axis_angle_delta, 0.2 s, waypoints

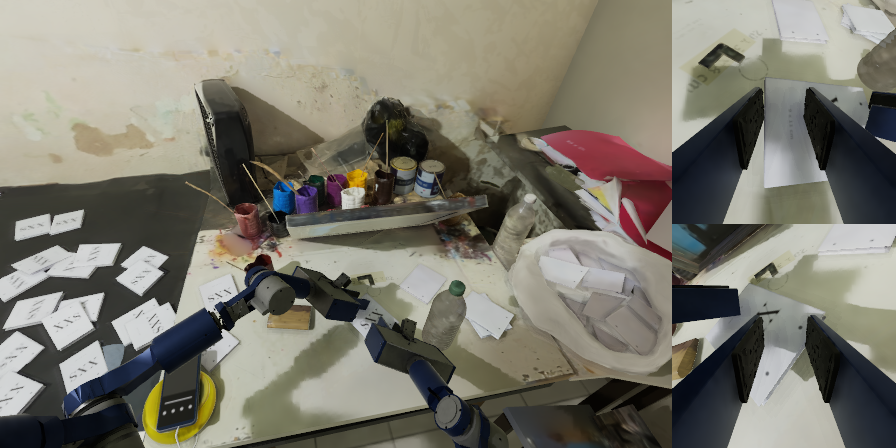R 513 -128 58, 80 14 -59, -14 -91 -40, 31. L 583 -63 61, 31 -67 -68, -77 -60 23, 31. Base. Camera 115 -3 744, 74 0 -67, 0 -100 0

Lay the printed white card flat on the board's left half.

right position: -1.9 6.1 1.2; rotation: -0.02 0.00 1.00 21.2; gripper: 3.0
left position: -4.8 8.3 0.9; rotation: 0.02 0.00 1.00 21.4; gripper: 3.0
base: 0.0 0.0 0.1
